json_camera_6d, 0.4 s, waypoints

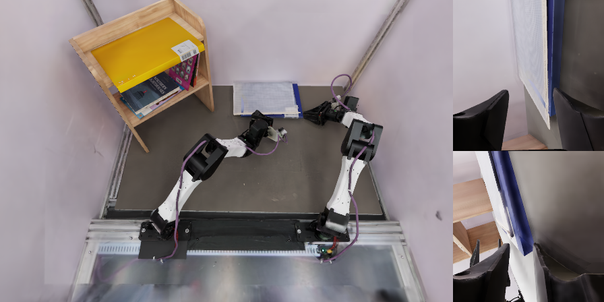R 405 -184 1141, -69 -31 65, 31 69 66, 25. L 151 -164 1088, 39 -62 68, -1 74 68, 48. Camera 938, -2 -48 -88
{"right": {"position": [0.405, -0.184, 1.141], "rotation": [0.653, -0.655, 0.379, 0.307, 0.687, 0.658], "gripper": 0.025}, "left": {"position": [0.151, -0.164, 1.088], "rotation": [0.921, 0.269, -0.282, -0.009, 0.738, 0.675], "gripper": 0.048}}

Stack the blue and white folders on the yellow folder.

{"right": {"position": [0.402, -0.193, 1.142], "rotation": [0.646, -0.668, 0.370, 0.321, 0.678, 0.662], "gripper": 0.026}, "left": {"position": [0.150, -0.165, 1.087], "rotation": [0.924, 0.264, -0.278, -0.007, 0.736, 0.677], "gripper": 0.050}}
